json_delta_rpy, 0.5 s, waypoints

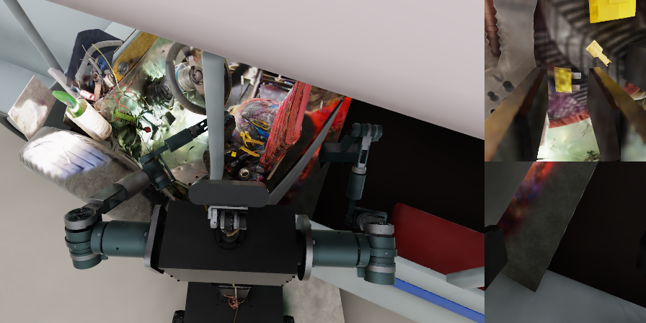R 433 -406 137, 3 2 -100, 4 -100 -2, 80. L 576 65 38, 3 -10 -99, -91 41 -7, 24. Camera -170 -35 1263, 47 2 -88, 5 -100 1

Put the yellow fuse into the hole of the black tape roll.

{"left": {"position": {"x": 0.6, "y": 1.1, "z": -5.6}, "rotation": {"roll": 0.2, "pitch": -0.1, "yaw": -0.1}, "grip": 0.28}}
